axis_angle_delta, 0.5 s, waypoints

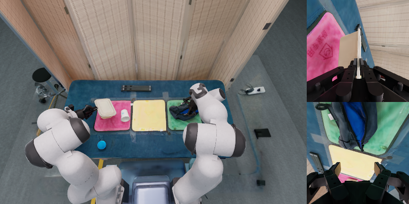R 510 -266 169, 15 53 -84, -96 -14 -26, 70. L 512 389 178, 65 -61 -46, 34 -31 89, 6. Camera -93 -24 1251, 53 -1 -85, -1 -100 1

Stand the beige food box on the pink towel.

right gripper: 7.0
left position: 0.0 0.1 -6.5; rotation: 0.24 -0.96 -0.16 0.4; gripper: 0.0
